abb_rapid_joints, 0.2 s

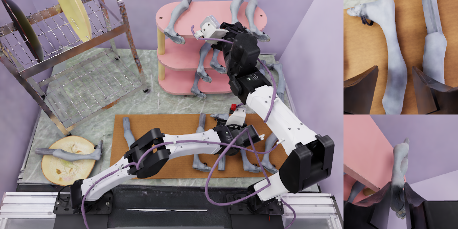R joints 23 85 78 10 20 -63, 468 -200 409, 100 5 4, -2 -47 88, 20. L joints -73 146 126 -38 -40 -47, 259 -228 44, 73 -20 -65, -24 -97 3, 56. Camera -184 19 944, 52 -2 -86, 0 -100 3
T_ROB_R: MoveAbsJ [22.8,85.2,77.8,9.7,20.1,-63.0], vmax, fine, tool0;
T_ROB_R: g_MoveTo 20.1;
T_ROB_L: MoveAbsJ [-72.9,145.5,125.6,-38.1,-39.9,-47.3], vmax, fine, tool0;
T_ROB_L: g_MoveTo 56.3;

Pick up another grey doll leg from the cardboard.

T_ROB_R: MoveAbsJ [22.1,85.7,73.9,14.2,19.6,-63.3], vmax, fine, tool0;
T_ROB_R: g_MoveTo 0.0;
T_ROB_L: MoveAbsJ [-72.4,148.1,126.0,-35.0,-39.7,-45.1], vmax, fine, tool0;
